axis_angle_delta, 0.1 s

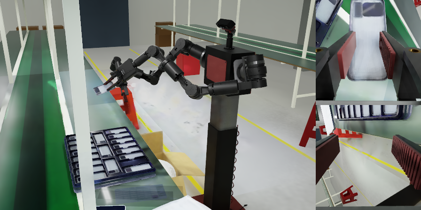R 557 -221 215, 4 84 -55, -3 -55 -84, 66. L 703 -87 348, 66 -42 -63, 30 -61 73, 31. Camera 1025 1675 871, -32 -88 -34, -94 34 0

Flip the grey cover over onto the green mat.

right position: 5.6 5.5 5.7; rotation: 0.96 0.10 -0.26 25.5; gripper: 6.8
left position: -0.1 -0.1 0.2; gripper: 3.6
